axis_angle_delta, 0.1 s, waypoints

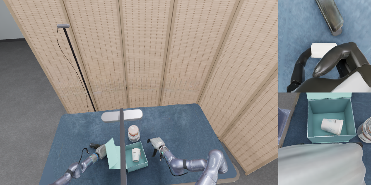R 391 -108 153, -12 57 -82, 98 21 0, 98, tips -17 70 141, -22 153 145, -31 82 98, -43 82 79, -60 84 69. L 426 283 31, 13 18 -97, 71 -71 -4, 56, tips 1 81 133, 13 125 155, 20 80 97, 33 81 78, 48 86 68. Camera -64 -26 1221, 71 -1 -71, -4 -100 -2

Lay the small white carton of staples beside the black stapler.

right position: 0.0 0.1 0.0; rotation: -0.90 0.25 -0.36 0.8; gripper: 10.3; thumb: 0.0 0.1 0.0; index: 0.0 -0.1 0.0
left position: -0.3 -0.2 -0.2; rotation: -0.94 0.29 0.19 0.4; gripper: 7.6; thumb: 0.0 -0.3 0.3; index: -0.1 0.5 0.0
